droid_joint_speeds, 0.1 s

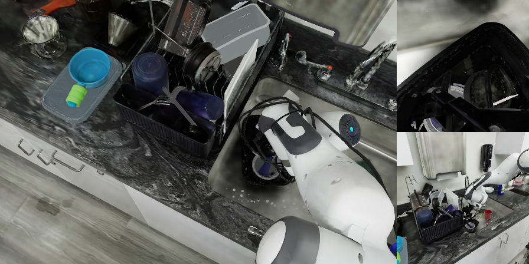R joints -16 58 18 -91 28 154 79, 712 50 -57, 20 44 -88, 92 -40 0, 84. Camera 220 101 1000, 38 12 -92, 32 -95 0

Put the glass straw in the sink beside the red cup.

[-0.17, -0.81, 0.22, -0.77, 0.15, -0.02, -0.03, 0.00]
